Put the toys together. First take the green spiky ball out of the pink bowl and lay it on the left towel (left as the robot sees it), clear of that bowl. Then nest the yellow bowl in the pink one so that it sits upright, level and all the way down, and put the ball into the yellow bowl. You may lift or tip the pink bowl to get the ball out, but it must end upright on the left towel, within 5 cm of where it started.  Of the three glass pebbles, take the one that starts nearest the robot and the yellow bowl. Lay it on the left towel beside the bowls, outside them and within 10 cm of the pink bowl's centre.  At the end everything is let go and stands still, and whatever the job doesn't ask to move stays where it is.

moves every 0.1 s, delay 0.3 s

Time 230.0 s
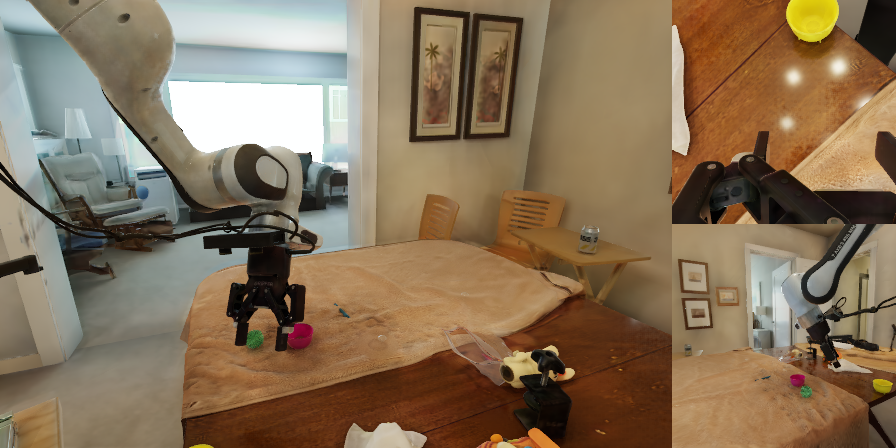C515 R468590359492588453413517546080e410455324

R481496462520524492500
R482498463520523493500
R484500466519521493500
R487500472516518494500
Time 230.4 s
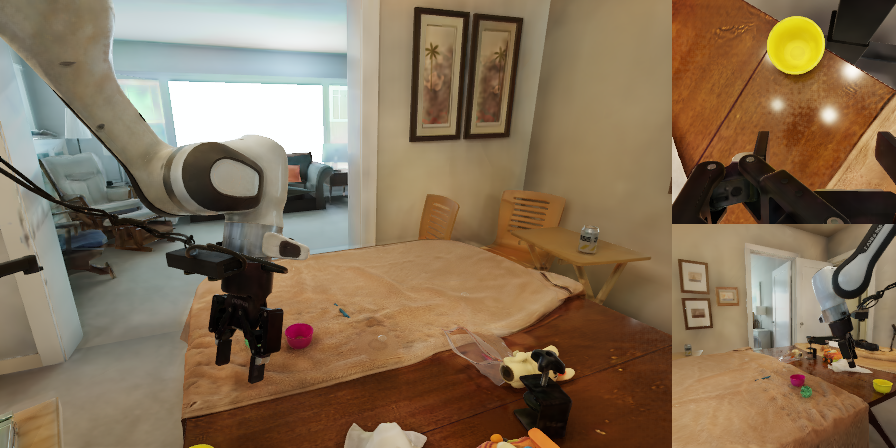C515 R463591348490594468424513563080e402451310

R490501478513514494500
R494502484510512495500
R498503488508510496500
R501503490507508496500
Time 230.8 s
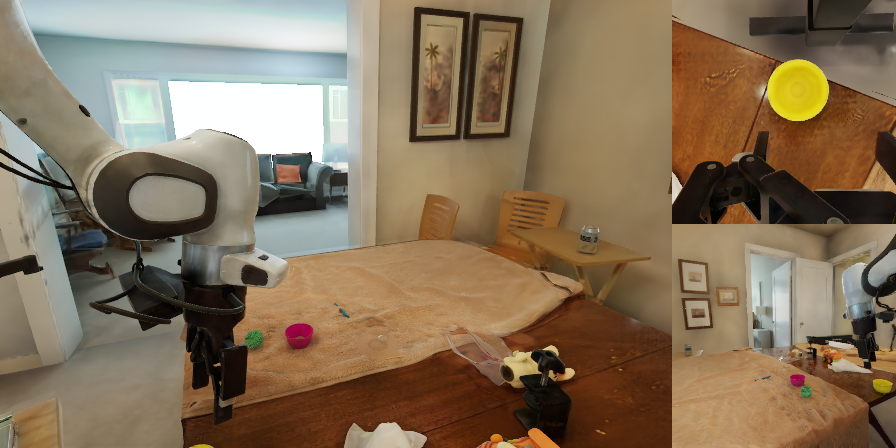C515 R457592335490598485438506578080e391449295

R504502491506507496500
R505501492505506496500
R507501492504505497500
R507501492504505497500
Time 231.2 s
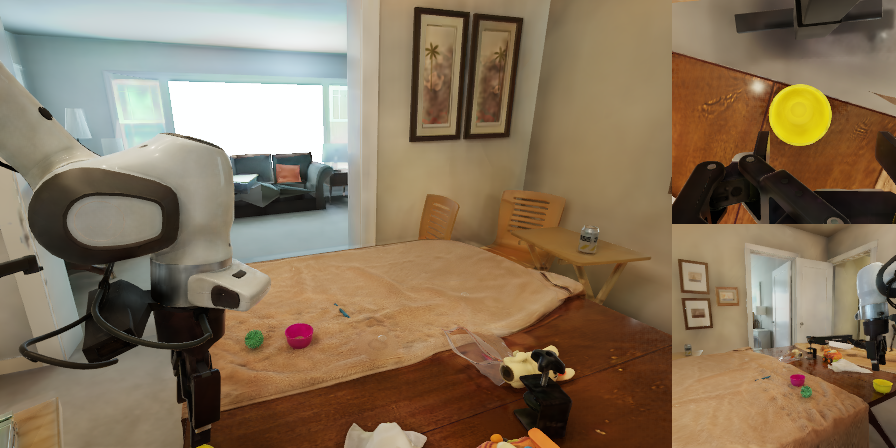C515 R454594331491599491443502582080e386450290

R508501492503504497500
R509500493503503497500
R510499495502502497500
R511497497502502497500
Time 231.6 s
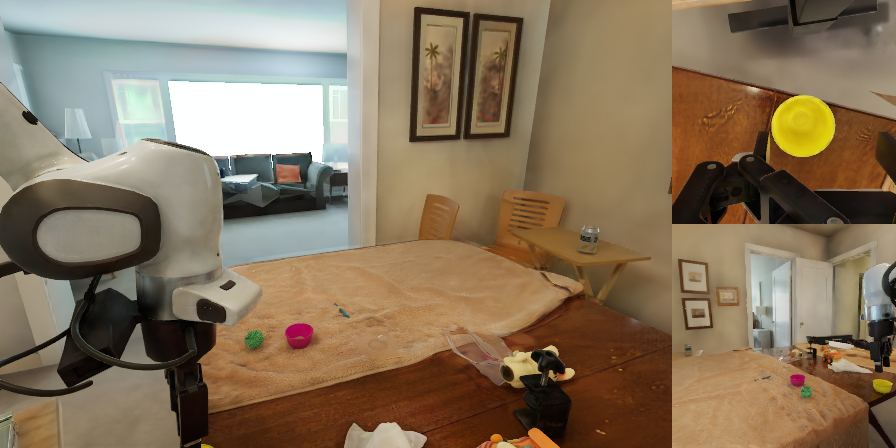C515 R453595329491599494446500584080e384450288

R511497498502502497500
R511497498502501497500
R511497498502501497500
R509498498
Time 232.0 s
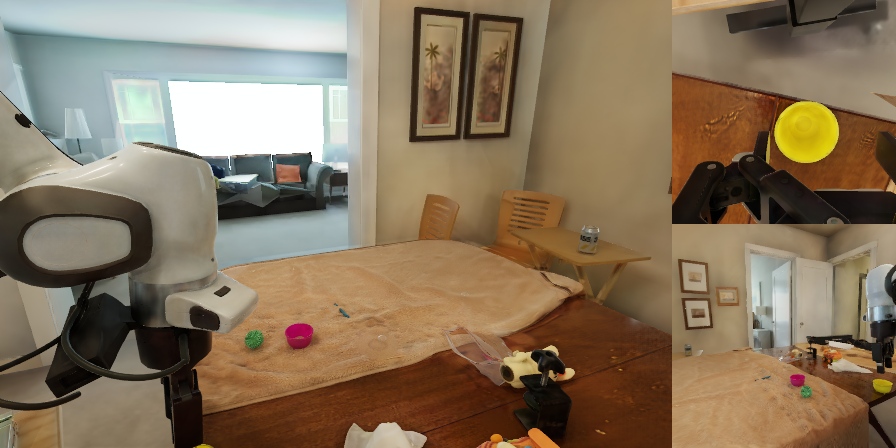C515 R452596328491599495447500585080e383450288

R506498499
R504499500
R502499500
hold
